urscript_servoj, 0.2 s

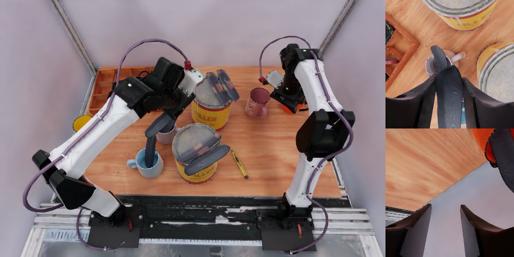R joints 1 118 117 -83 15 -49, 388 -371 168, 9 -25 -96, 74 -63 23, 40. L joints -40 89 97 -57 -6 12, 309 78 268, 56 -35 -75, -70 -68 -20, 36. Camera -118 12 854, 51 2 -86, 2 -100 -2
servoj([0.0128, 2.0532, 2.0404, -1.4534, 0.2604, -0.8570]) # right
rq_move(136) # right
servoj([-0.6950, 1.5527, 1.6953, -0.9900, -0.0991, 0.2175]) # left
rq_move(148) # left

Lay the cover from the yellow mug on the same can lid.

servoj([-0.0404, 2.0992, 2.0836, -1.3787, 0.3031, -1.1047]) # right
rq_move(137) # right
servoj([-0.7784, 1.6610, 1.8243, -1.1330, -0.1284, 0.1724]) # left
rq_move(255) # left
